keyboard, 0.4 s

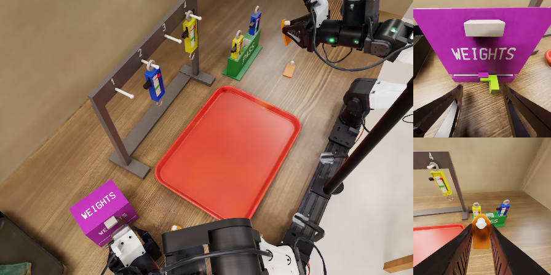R 223 548 672, -74 34 58, 61 -1 79, 29. L -204 772 165, -59 42 69, 76 -1 65, 65. Camera 794, 0 86 51, 100 0 0

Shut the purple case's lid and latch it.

R> x10 L> r1 w2 x55
